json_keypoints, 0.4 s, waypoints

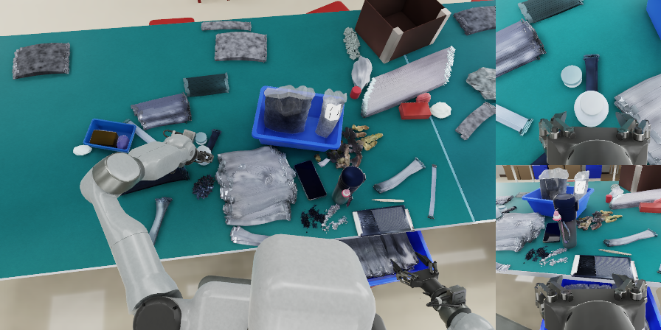R 287 -460 181, 75 29 -59, 36 -93 -1, 89. L 655 278 67, 46 -10 -88, -21 -98 0, 89. Camera -41 44 1384, 45 3 -89, 10 -100 2
{"right": {"points": [197.3, -495.1, 251.7, 267.7, -408.8, 181.1, 306.9, -510.9, 180.2]}, "left": {"points": [599.9, 289.9, 172.6, 643.1, 224.9, 66.3, 666.5, 331.8, 66.8]}}

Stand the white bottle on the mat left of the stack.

{"left": {"points": [616.6, 286.7, 144.1, 660.2, 221.5, 38.1, 683.5, 328.4, 38.3]}}
